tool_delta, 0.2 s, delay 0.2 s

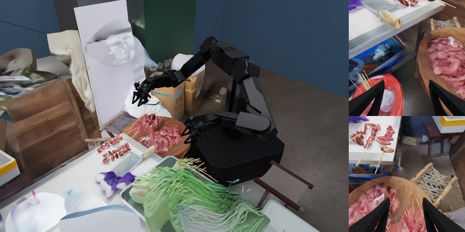R -243 861 1399, -53 57 -63, -77 0 64, 48. L 58 926 1131, -80 58 -15, -17 1 99, 67. Camera 1116, 0 56 83, 100 0 0

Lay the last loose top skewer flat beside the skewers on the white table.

done
